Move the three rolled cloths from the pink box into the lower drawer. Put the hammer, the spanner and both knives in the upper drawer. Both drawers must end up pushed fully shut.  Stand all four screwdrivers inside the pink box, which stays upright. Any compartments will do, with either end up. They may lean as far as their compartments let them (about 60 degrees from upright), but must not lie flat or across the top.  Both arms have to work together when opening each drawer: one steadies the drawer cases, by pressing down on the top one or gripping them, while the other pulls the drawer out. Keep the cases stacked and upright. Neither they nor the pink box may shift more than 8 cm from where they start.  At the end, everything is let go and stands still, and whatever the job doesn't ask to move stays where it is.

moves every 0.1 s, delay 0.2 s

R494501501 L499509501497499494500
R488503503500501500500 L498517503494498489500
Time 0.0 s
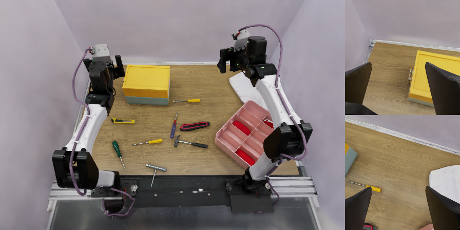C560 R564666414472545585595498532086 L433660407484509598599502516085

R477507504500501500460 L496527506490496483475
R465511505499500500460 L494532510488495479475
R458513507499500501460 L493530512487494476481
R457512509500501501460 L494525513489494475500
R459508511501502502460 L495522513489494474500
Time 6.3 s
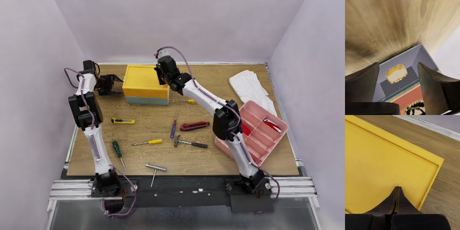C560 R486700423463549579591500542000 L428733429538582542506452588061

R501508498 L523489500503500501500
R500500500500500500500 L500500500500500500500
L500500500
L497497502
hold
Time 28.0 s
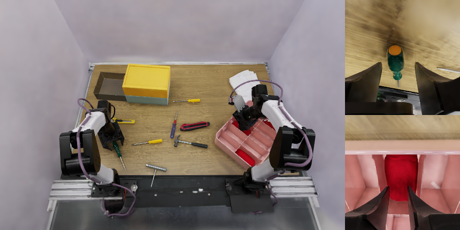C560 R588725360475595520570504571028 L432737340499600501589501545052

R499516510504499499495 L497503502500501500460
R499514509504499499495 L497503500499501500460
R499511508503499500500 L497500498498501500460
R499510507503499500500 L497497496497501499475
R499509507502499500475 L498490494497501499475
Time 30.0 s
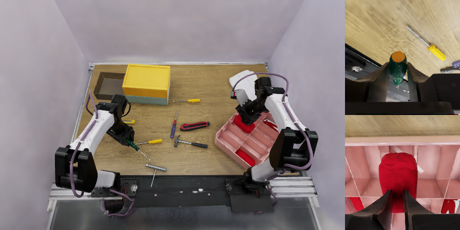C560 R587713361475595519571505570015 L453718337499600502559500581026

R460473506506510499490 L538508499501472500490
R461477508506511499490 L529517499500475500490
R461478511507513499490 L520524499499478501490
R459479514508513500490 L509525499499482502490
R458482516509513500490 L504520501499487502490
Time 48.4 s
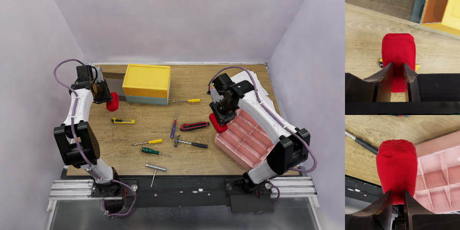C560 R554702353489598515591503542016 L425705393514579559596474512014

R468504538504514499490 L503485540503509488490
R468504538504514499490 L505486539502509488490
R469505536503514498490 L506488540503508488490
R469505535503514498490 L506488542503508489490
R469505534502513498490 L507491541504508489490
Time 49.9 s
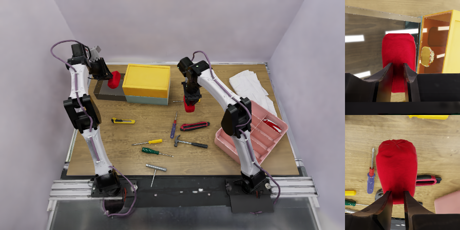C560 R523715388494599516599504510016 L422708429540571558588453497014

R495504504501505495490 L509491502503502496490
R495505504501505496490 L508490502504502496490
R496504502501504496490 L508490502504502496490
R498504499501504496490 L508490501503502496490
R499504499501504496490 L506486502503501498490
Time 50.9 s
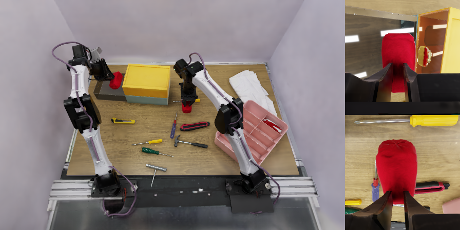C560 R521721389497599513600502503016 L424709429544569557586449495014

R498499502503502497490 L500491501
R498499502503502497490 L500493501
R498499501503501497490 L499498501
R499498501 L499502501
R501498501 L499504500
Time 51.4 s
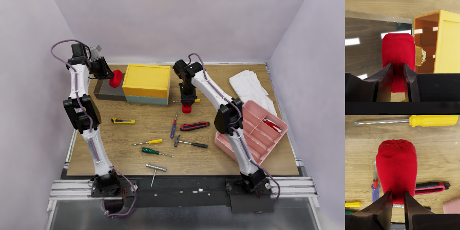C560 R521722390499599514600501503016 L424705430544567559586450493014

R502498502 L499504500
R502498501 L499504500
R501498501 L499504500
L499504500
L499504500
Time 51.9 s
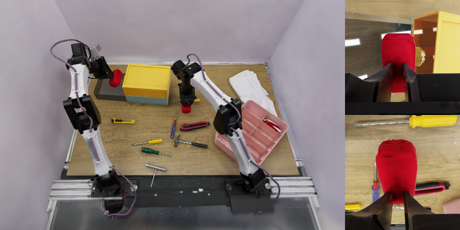C560 R520722390501599515600499502015 L424705430544567559586450493014

L499504500
L499503500
L499503500
L499503500
L499504499
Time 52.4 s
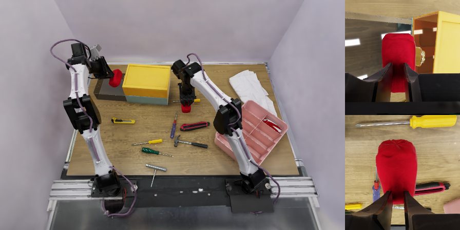C560 R520721390500599516600499502015 L424705430544567560586450493015

L500505499
L500505499
R500506496 L501509501500500500490
R499511494 L503513503501500500490
R499518493 L507522504
R497514498503500503490 L511529503501500500490
R493503504507500506490 L514530501
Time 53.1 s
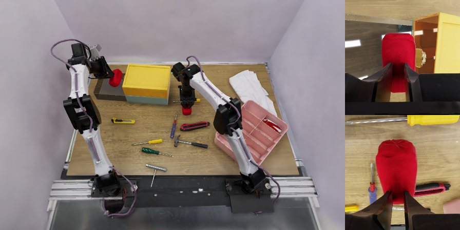C560 R522726388504599511600496502015 L424707430544567560586450493015

R491496508509500507490 L515526500
R491497507507500506490 L513517501504499501490
R492500506506500505490 L510507503506499502490
R493500504504500504490 L506499505506499502490
R494500503503500503490 L505499503506499501490
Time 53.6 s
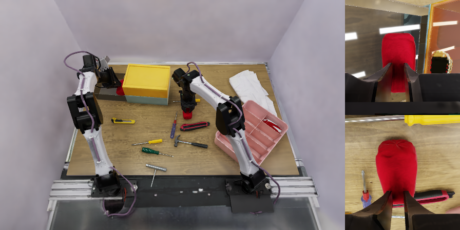C560 R522732386503599512600496502015 L430724428545570555586448495015

R494498503503500503521 L504499502504499501490
R494498503503500503521 L505502499
R494498503503500503519 L504501498
R495500502502500502500 L503501497
R496492500 L502500496500499500519
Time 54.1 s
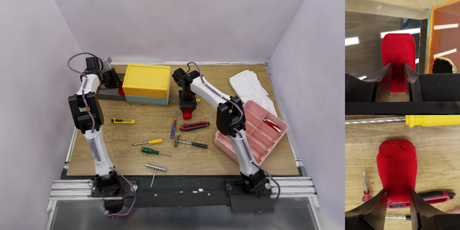C560 R522732387502599513600497502033 L432726429545568558586449493016

R496484499 L501500496499499500519
R496471498 L501500495499499500518
R495458498 L501499495
R505451496502497502494 L500493491498500500500
R517454490500494501494 L499486487497500500500
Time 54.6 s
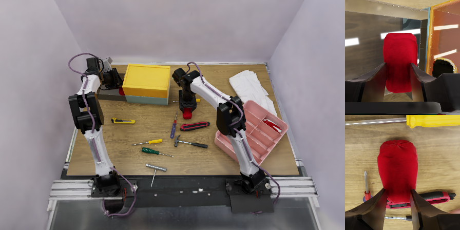C560 R521730387502599514600498502034 L432727429545568559586449493033

R535469482497490498495 L495474483
R543473481497487498500 L491465478496500500500
R547476486499487499500 L487458477497500501509
R544478492501488501500 L485454477498500503509
R534482495502489502500 L483456481500500504506
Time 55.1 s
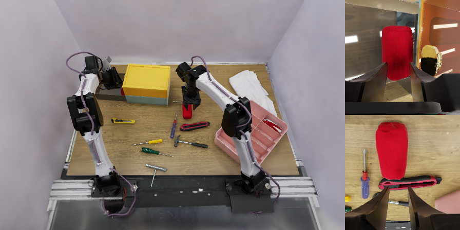C560 R527719384500599515600499509029 L433720425545569557586449494034

R533485494501488502500 L486455479500500505500
R536487493501487502500 L489456477500499505500
R529488494501489501500 L491468481499500504500
R533487494501489501500 L496469480500499505500
R534486494502488502500 L499470479500499506500
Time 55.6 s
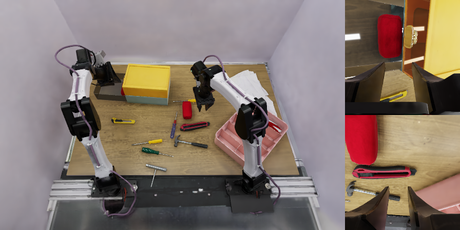C560 R542716381498599514598499519029 L430705419542570558588452496042

R541488490501487501500 L509473475500498507500
R546487490501487501500 L517475471499498507500
R546486492501486501500 L530486471497498506500
R545487491501485501500 L536495475496498505500
R544489489500485501500 L537505478495497505500
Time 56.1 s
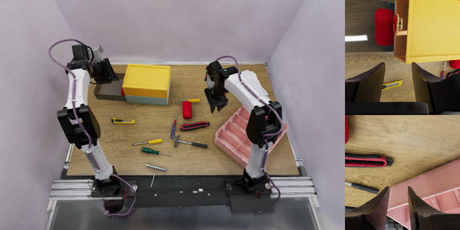C560 R556713378497599514596499528029 L433692411535570562591459495042

R544490488500485501500 L535509482496496506500
R544490488500484502500 L534509486498495506500
R544491488500484502500 L534507489500495506500
R543492488500484502500 L534506491501494507500
R543493487500484502500 L534507493501494507500
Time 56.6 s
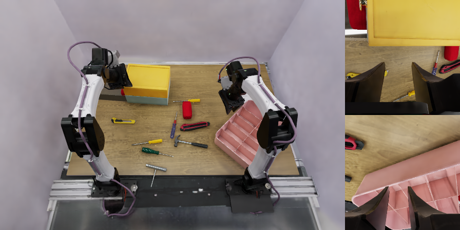C560 R574711375495599514592499539029 L450692401531576558593465496042

R542493486499484502500 L534509495502494507500
R542493485499484502500 L533511495501494507500
R542494484499484502500 L532512495501494507500
R541495482498483502500 L532512495502494507500
R540495482497483502500 L533514496502493507500
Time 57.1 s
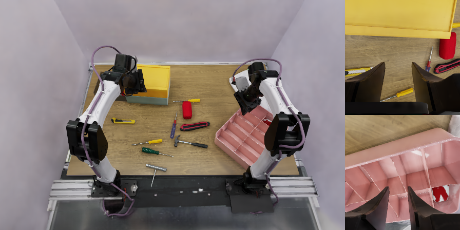C560 R592709372493599515587498550029 L467694395525578558596472496042

R539495482497483502500 L533516496502493507500
R539496483498483502500 L533515499502493508500
R539496484498484503500 L534518501501493508500
R539498486499485503500 L534522502500493509500
R538499487499486503500 L535524505500493509500
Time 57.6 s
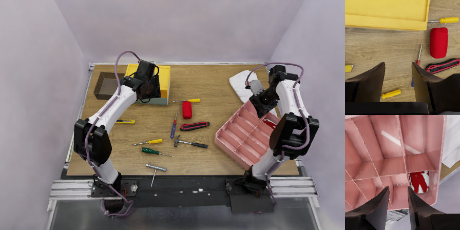C560 R610709368492599514580498560029 L483697389519578560598479496042

R533503491499487503500 L536521506501493509500
R528507493498489503500 L536519505501493509500
R516512494497491504500 L536519504501494510500
R507513495497492505500 L535522502500494511500
R500509496498494505500 L531525502499495511500
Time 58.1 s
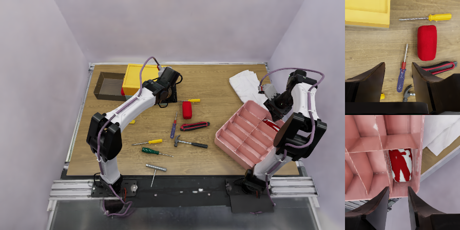C560 R625710364492599514574497568029 L501702387512578562599487497042

R497508497498495505500 L525525502499495510500
R496507496498497505500 L518523503499495510500
R496507496497498505500 L512522504499495509500
R496506496497498505500 L509520505500495508500
R496506496497498505500 L506520504499496508500
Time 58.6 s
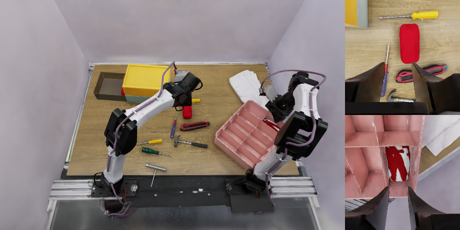C560 R627711364491599513570497571029 L515707386507578563600493497042

R497505496497499504500 L503520504499496508500
R497503496498499503500 L503518505499497507500
R498500497 L500517504499497507500
R498499497 L498518504499497507500
R499499498 L497520505499497507500
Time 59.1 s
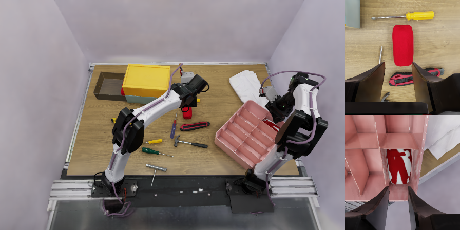C560 R626713364488599512569500572029 L520710387504577563600495499042

L497521505499497507500
L497520505499497506500
L497517505499498506500
L497514505499498505500
L497514505500498505500
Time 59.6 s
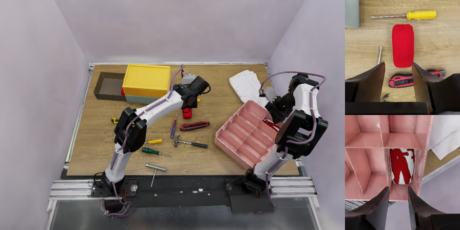C560 R626713363487599511569502572029 L520712387502578563600497500042

L497513505500498505500
L497513505500498505500
L497512504499498504500
L497508502499499503500
L497502501
L498498500
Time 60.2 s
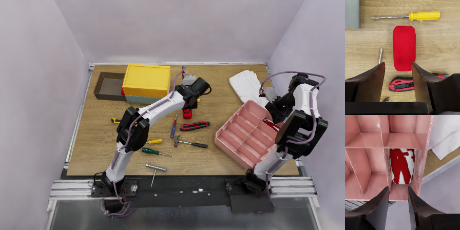C560 R626713363487599511569502572029 L520716388499578563600501501042

L498498500
hold
hold
hold
R504504503 L506503503501500499500
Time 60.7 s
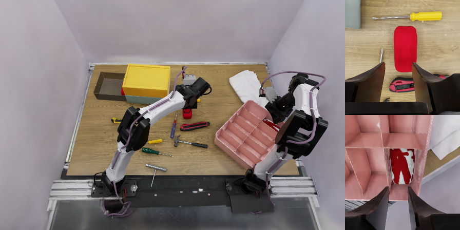C560 R626713363487599511569501572029 L520716388498578563600502501042

R507509506502500499500 L513506506
R508516506 L514517509
R508521505 L514527510
R505525503 L509532507
R502529500 L507530507
R501529500 L504527507
R501528500 L503526507
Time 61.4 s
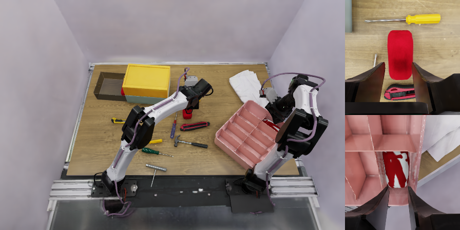C560 R628717364488598512570500572029 L523722391498578563600502502042

R501528500 L501525507500500500500
R501528500 L500525506
R500528499 L499521504
R500528499 L499515503
R500526498499500500494 L499511502
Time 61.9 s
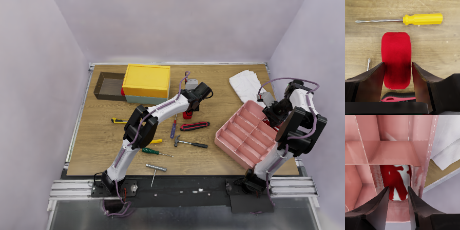C560 R628725364487599512570500572029 L524728392498578563600502502042

R500525499499500500495 L499509503
R501519500 L498510502500500500460
R500518499 L497511502499500501460
R500517499500500500475 L496508500499500501471
R500516499500500500475 L496505498498501502486
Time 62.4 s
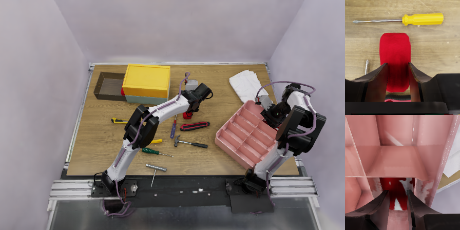C560 R627730363487599511570501572024 L524729392498578563600501502022

R500515499500500500483 L494498497497501503486
R500515499499500500485 L493491496497501503487
R498507495498500501485 L495477497498501502490
R495500491496500502486 L497462499
R495500491496500502490 L499464500
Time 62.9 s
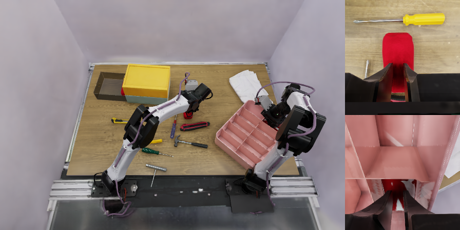C560 R627731363487599511570501572015 L523729392497578563600502502014

R495485490495500502490 L493459497501502499490
R495471490495500502490 L483465490
R496457491496499502490 L473465483498503501490
R497448494 L469455482
R496453492 L474453485501503497490
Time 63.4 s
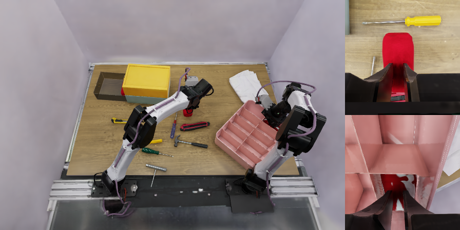C560 R627727363486599510570503572015 L522723391496579562600504502014

R494452493500498500490 L472455484501503497490
R493452494501497499490 L470461482501504498490
R481453499502493499490 L464467479499505500490
R470454504504489498490 L461465480499505499490
R458463505504486498490 L461462485500505498490
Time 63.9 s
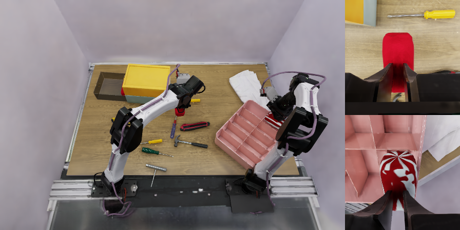C560 R628714365486599510569503572015 L510712386496579562600504501014

R451470506504485498490 L460462486500505498490
R451475506504486499490 L460464489500506499490
R453478506504487499490 L460467491499506499490
R454480506504488499490 L461469494498506499490
R454480506504488499490 L461470497498506499490
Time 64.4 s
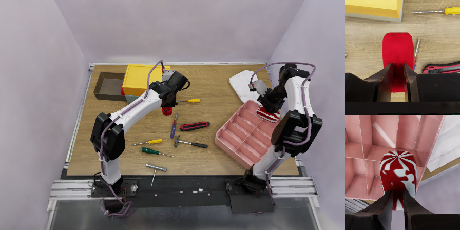C560 R614706370486598511555499583015 L495702383497578562600503500013

R454480507504489499490 L462471500498507499490
R455480508504489499490 L463470503499507499490
R455481507504490499490 L465469506499508499490
R456484507503490500490 L467466510501508498490
R456488507502490500490 L469463514502508497490
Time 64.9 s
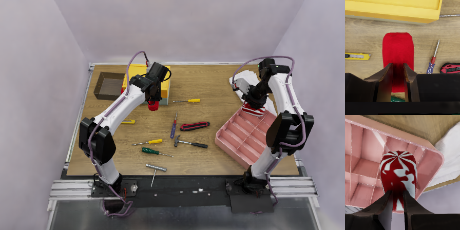C560 R596703375484598511539496592015 L478695386497580559600504500014

R456490509501489500490 L470463516503508497490
R456496509500489499490 L470466517502508497490
R456501508499489499490 L471471518502508497490
R457504506498489499490 L471479520500508498490
R458505507498489499490 L471486521499508498490
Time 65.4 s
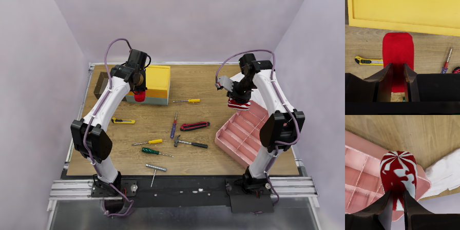C560 R578701380482598511522493597015 L463686394499579561600502499014

R458506507499490499490 L472490522499508499490
R458506506498489499490 L472490523500508498490
R458506505498489498490 L473491524501508498490
R458506507498489498490 L473491525501508498490
R459507506498488498490 L473495526501507498490
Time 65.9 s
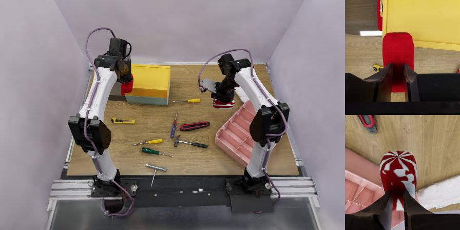C560 R561705384481598505506496600015 L448682404499579561600502499014

R459508505498488498490 L474498527501507498490
R460509505498488498490 L476503527501507498490
R460510506498488498490 L477507528502507498490
R461512505497487498490 L480511527502508498490
R462514504497487497490 L481513528503508498490
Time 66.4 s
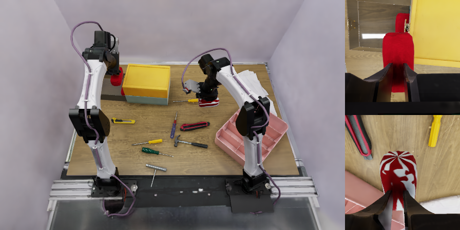C560 R544711389481598502491497600015 L434684415499580561600502498014

R469516500496487497490 L484514530504508498490
R475517497496488497490 L486515532505507498490
R487513494497491497490 L489515531506507498490
R494508493498493498490 L493513528507507498490
R498503493499495499490 L496509524508506498490
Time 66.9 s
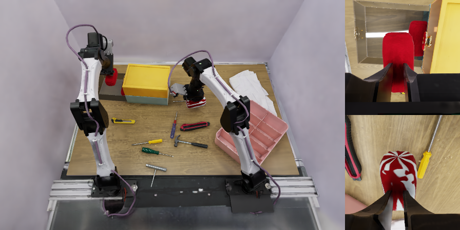C560 R531719394482598497478499597014 L424696424501582557600501496014

R499501494499496499490 L499505521508506498490
R498498494500497499490 L501506517507506498490
R497495497 L503508513505506498490
R497495496 L503509511504505498490
R497495496 L503507510504505498490
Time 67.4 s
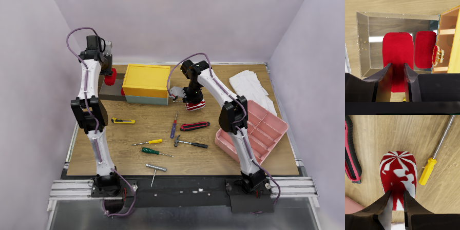C560 R530723393484598493474502597015 L421702429502580560600502495015

R497495496 L504506509504505498490
R498494496 L504506508504505498490
R499494497 L504506507504505498490
R501494498 L505502507504504498490
R501492500 L505497507505504498490
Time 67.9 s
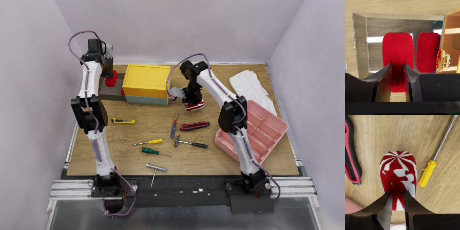C560 R529723392484599493473503596016 L420707430502581559600502494016

R501492501 L505492507505504498490
R501492501 L504491507505504498490
R500492501 L505490506504504498490
R500495501 L505490506504504498490
R500498501 L505490506505504498490
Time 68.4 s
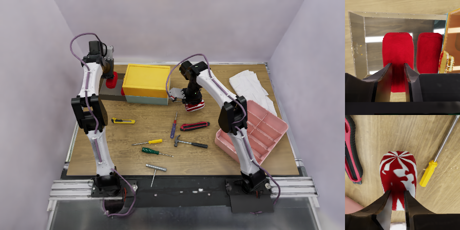C560 R529722392485599493472502596017 L420709430502581559600502494016

L504490506504504498490
L503491505504503499490
L501492503503502499490
L500492502
L500493501
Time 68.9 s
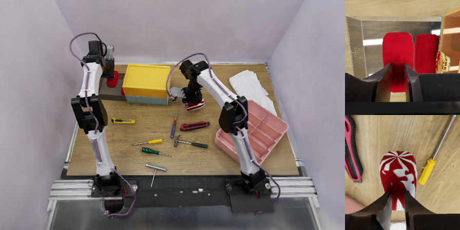C560 R529721392484599494472501596017 L422709431506579561600500491016

L500494500
L500495500
R501502500 L500495500
R501503499 L500495500
R501503499 L500495499
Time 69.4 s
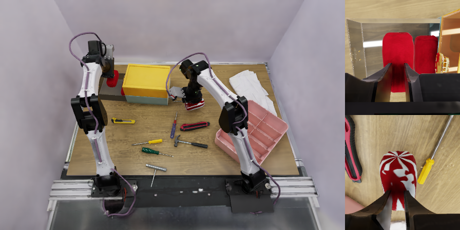C560 R529721392484599495472500596017 L422708432507579561599499490016

R501503499 L500495499
R501503499 L500495500
R501503499 L500496499
R500502499 L500496499
R500502499 L500496500
R500502499 L500497500
R501502499
R501502499
R500502499
R500508500 L499505503501499501490
R500513500 L498510507503499501490
R500520501 L498523506
R498523503 L498538502
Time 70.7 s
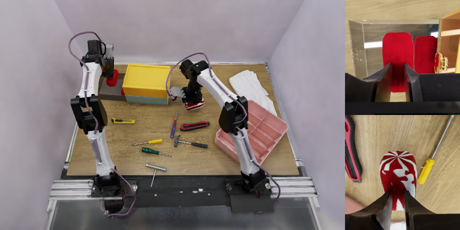C560 R530722392484599494472501596017 L421707432507578563599500490016

R497519505503500502490 L499545498498499500490
R496514507504500503490 L499544499
R495507508504500503490 L498534501
R495503508504500503490 L498531501
R495504507504500503490 L499527499499499500490
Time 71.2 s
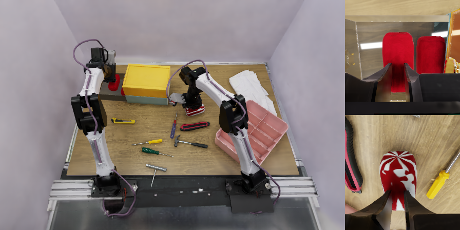C560 R531731389487599490472506596017 L421718432506578563599500490016

R496504506503500502490 L499525499
R495503506503500502520 L500521498
R496502506503500502520 L499520497
R496502506503500502518 L500518496496499500519
R497503505 L499516496496499500519
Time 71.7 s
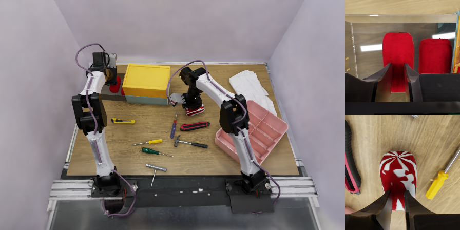C560 R530731390486599491472504596025 L421723432506576564599500490016

R497494504 L500515495496499500518
R498486504 L499515495496499500500
R499472504 L500510490495499499500
R500459505 L500504485494500499500
R504454502502508503535 L501491479493501499500
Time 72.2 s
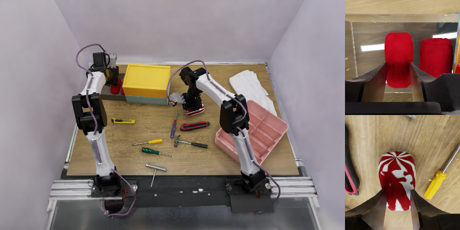C560 R530731391485599493472503596034 L421723432506576564600501490033

R510460495500516503535 L503478474493503499500
R518474487497522503525 L503463471495506499508
R520470487498526505500 L503450472498508499508
R516467491501523506500 L502452477500509499506
R515462496505524508500 L505455475500511499500
